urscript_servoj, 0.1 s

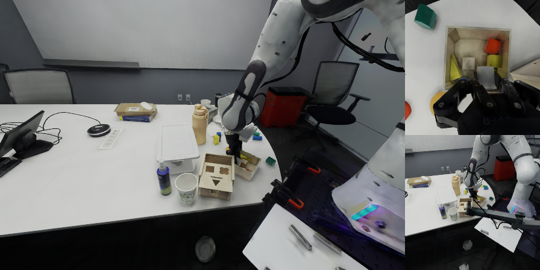R joints 0 44 -2 -124 -5 148 -8, 435 -24 52, -34 -6 -94, -18 98 0, 40. Camera 162 524 598, 58 -59 -56, -69 -72 4
servoj([-0.0016, 0.7673, -0.0308, -2.1556, -0.0943, 2.5902, -0.1376])
rq_move(140)

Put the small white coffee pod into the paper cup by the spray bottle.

servoj([-0.0075, 0.6083, -0.0246, -2.2598, -0.0969, 2.5424, -0.1547])
rq_move(254)
